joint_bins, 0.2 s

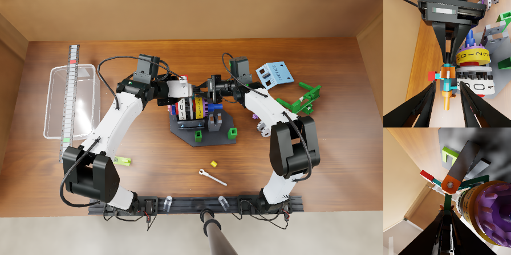R joints 13 111 74 -11 -53 105, 416 -2 148, 18 88 -44, -87 -6 -48, 14. L joints -14 99 79 -36 26 70, 398 62 180, 36 -57 -74, -92 -7 -39, 45. Camera 29 18 894, 30 0 -95, -1 -100 -1

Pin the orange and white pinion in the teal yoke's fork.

128 126 124 134 129 128 0 128 129 129 127 128 128 117
